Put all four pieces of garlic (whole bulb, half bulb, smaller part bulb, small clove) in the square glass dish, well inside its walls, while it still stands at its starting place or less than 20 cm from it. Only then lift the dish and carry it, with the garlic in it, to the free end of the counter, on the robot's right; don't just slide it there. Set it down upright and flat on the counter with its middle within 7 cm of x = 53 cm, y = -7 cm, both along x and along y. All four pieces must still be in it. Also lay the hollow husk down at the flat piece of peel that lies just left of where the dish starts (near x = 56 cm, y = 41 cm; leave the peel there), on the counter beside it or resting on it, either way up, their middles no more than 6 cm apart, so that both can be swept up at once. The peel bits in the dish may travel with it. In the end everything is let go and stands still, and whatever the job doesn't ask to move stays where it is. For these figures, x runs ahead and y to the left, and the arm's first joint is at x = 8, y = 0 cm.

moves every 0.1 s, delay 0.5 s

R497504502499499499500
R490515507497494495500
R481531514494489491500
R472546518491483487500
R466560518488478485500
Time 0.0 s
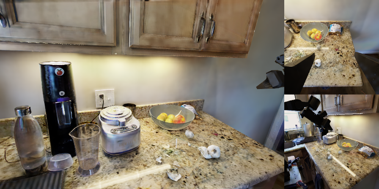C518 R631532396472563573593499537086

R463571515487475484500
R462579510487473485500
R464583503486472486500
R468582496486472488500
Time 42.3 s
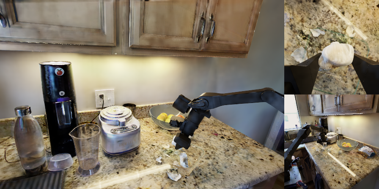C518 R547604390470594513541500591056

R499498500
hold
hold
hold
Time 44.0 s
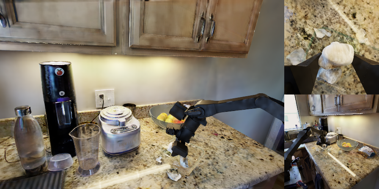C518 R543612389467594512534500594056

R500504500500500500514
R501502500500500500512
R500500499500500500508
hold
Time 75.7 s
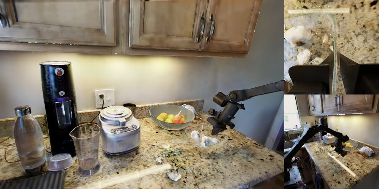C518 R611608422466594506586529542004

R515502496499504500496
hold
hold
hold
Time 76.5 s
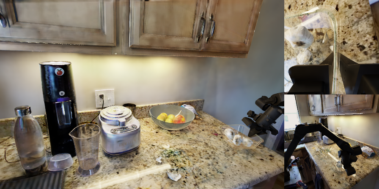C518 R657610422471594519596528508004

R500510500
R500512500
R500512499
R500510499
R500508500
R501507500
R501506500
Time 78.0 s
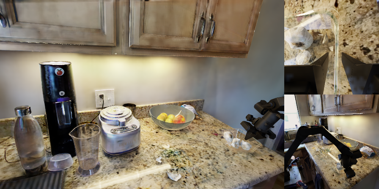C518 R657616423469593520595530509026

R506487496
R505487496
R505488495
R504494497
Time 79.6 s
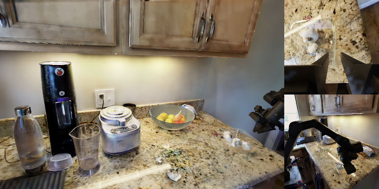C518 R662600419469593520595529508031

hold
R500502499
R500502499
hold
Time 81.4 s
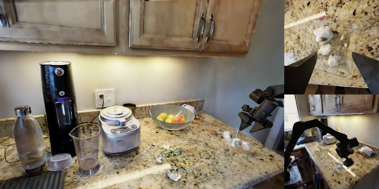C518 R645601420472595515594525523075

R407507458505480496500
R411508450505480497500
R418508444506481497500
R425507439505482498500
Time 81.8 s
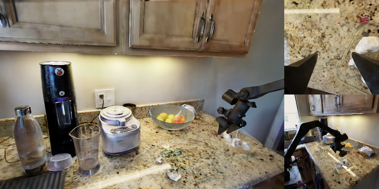C518 R611604416475596511587517547075

R434506438505483499500
R444505441505485499500
R456504446504487499500
R466502454503490500500
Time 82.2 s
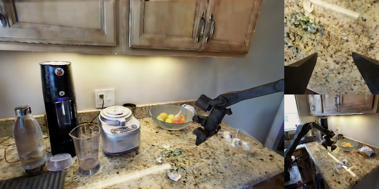C518 R575607398476597511571509570075

R476502465502493500500
R486501479502496501500
R494500493
hold
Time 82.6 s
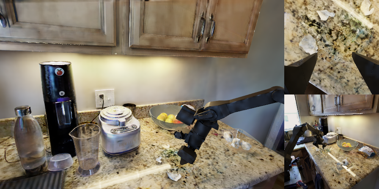C518 R550610373476596512552503585075

hold
hold
hold
R499501500500506501500
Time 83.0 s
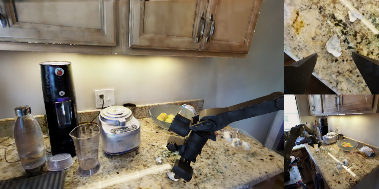C518 R542612361475596512545500589075

R499503500501511501500
R500505500501514502500
R499504500501514502500
R501506500500514502500
R500504502501514502500
R500508501501509501500
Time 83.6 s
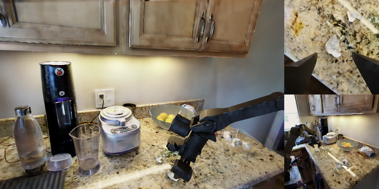C518 R542612361475596514549500587075

R498507501500503501500
R498508500
R498506501
R498506500
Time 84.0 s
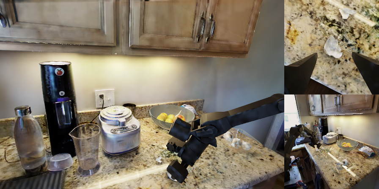C518 R542614361476595521565500576075

R498505500
R499505501
R498505501
R498505500
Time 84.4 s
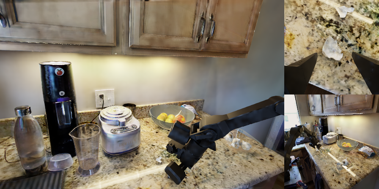C518 R541616362476594523569500572075

R499505500
R499505500
R500506501
R498504501
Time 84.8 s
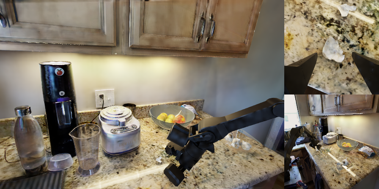C518 R541618362476594523569501572075

R498504501
R498504501
R499504500
R499502499500500500495
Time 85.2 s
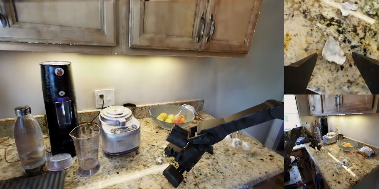C518 R540620362476594523569501572075

R500501499500500500495
R500501500500500500492
R500501500500500499492
R499500499500500500492
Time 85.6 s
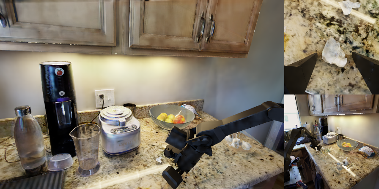C518 R540622363476594523569501572075

R501501500500500500492
R500500501500500500492
R500500500500500500492
R500499500500500500492
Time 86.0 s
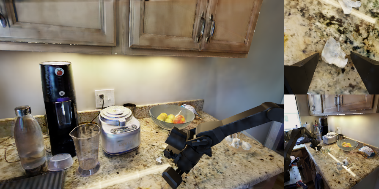C518 R540622363476594523569501572062

R501500500500500500492
R500500500500500500492
R501501500500500500495
R499499500500500500495
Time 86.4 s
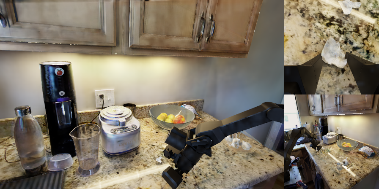C518 R540622363476594523569500572048

R500500499500500500506
hold
hold
hold
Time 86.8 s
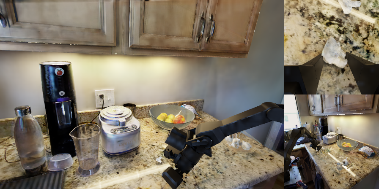C518 R540622363476594523569500572044

hold
hold
hold
hold
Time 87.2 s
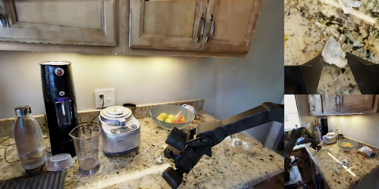C518 R540622362476594523569500572044

R500499500
R500493500
R500487500
R501484500
R501485500
R501492500
R500497500
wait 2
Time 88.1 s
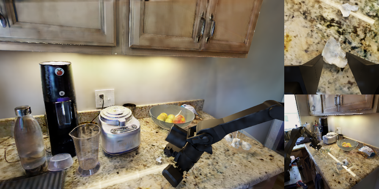C518 R540619363476594523569500572044

hold
R498501504
R493504515500498500500
R488508527501497500500
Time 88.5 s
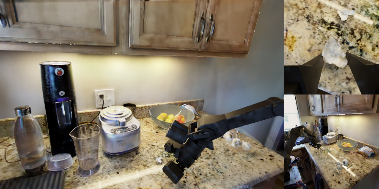C518 R540616363476594523569500572044

R488510535501496501500
R491511533501497501500
R495508523
R498504510
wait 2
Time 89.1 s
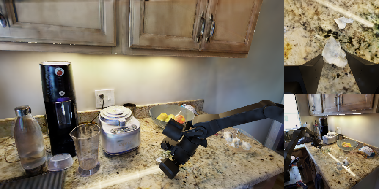C518 R536618370475594523567500574044

hold
hold
hold
hold
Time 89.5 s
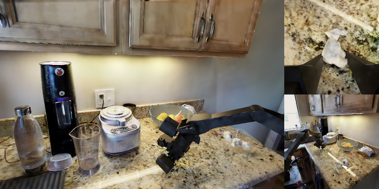C518 R535621377474594523566500575044

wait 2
R500501501
R500504500
R500502499500499500524
R500499501501500500524
R501499501500500500515
hold
R500497501
R500495500
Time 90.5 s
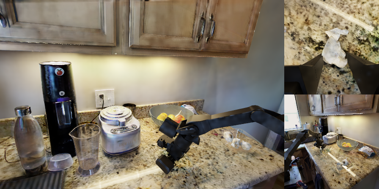C518 R535622377474594522566500575048

R501489500
R502485498
R503483498
R503485498
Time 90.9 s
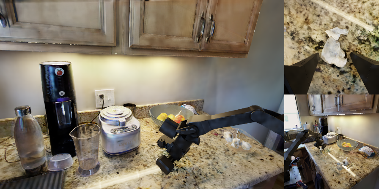C518 R535622377474594522565500576068

R503487498
R503487498
R502486498
R503484498
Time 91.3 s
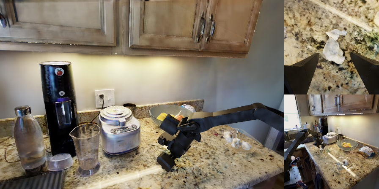C518 R535618377474594522565500576068

R503485497
R502485498
R503486498500500500518
R503486499500500500518
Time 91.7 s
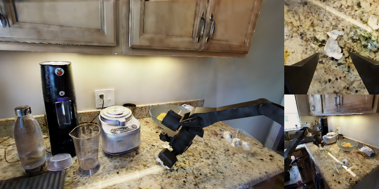C518 R536612376474594522565500576068

R501490499501500500509
R500496500
hold
hold
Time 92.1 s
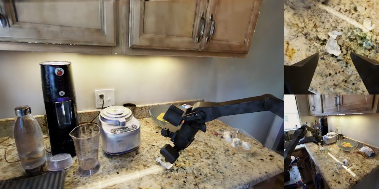C518 R537607375474594522565500576072

hold
hold
hold
hold
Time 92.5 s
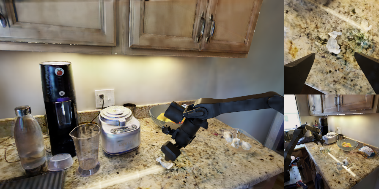C518 R537604375474594523565500576085

hold
hold
hold
hold
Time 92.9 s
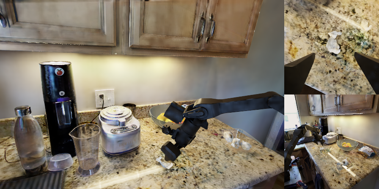C518 R538604375474594523565500576085

hold
hold
hold
hold
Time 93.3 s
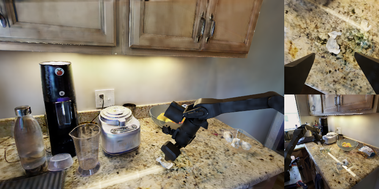C518 R538604375474594523565500576085

done
